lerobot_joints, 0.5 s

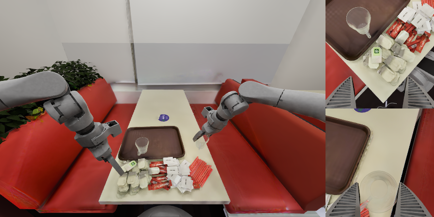R joints 4 -62 -82 -102 115 -57 -37, 439 -218 108, 36 14 -92, 35 -94 0, 93. L joints 2 84 67 -134 -111 79 22, 234 243 142, 15 -15 -98, -71 -70 0, 119. Base. Camera -115 25 637, 87 0 -50, 0 -100 1
{"right_j1.pos": 4.3, "right_j2.pos": -62.3, "right_j3.pos": -82.2, "right_j4.pos": -102.0, "right_j5.pos": 115.5, "right_j6.pos": -56.9, "right_j7.pos": -36.9, "right_grip.pos": 77, "left_j1.pos": 1.8, "left_j2.pos": 84.1, "left_j3.pos": 67.3, "left_j4.pos": -133.8, "left_j5.pos": -111.1, "left_j6.pos": 79.3, "left_j7.pos": 22.3, "left_grip.pos": 99, "forward.pos": 0.0, "left.pos": 0.0, "turn_left.pos": 0.0}

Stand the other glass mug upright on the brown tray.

{"right_j1.pos": 4.5, "right_j2.pos": -62.4, "right_j3.pos": -81.9, "right_j4.pos": -102.0, "right_j5.pos": 115.8, "right_j6.pos": -57.1, "right_j7.pos": -37.2, "right_grip.pos": 72, "left_j1.pos": 1.8, "left_j2.pos": 84.1, "left_j3.pos": 67.3, "left_j4.pos": -133.8, "left_j5.pos": -111.1, "left_j6.pos": 79.3, "left_j7.pos": 22.3, "left_grip.pos": 99, "forward.pos": -0.3, "left.pos": 0.1, "turn_left.pos": 0.0}
